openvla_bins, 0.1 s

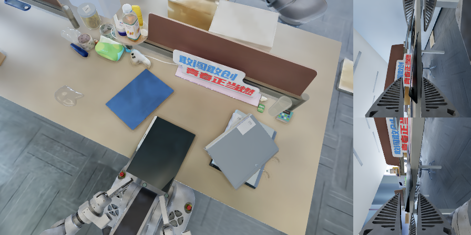R -65 374 869, -24 -90 36, 0 37 93, 42. L -223 294 886, 78 -58 24, 2 40 92, 46. Base. Camera 949, 0 -36 -93

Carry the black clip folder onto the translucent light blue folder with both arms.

126 121 130 128 128 129 94 128 125 131 130 127 128 101 128 128 128
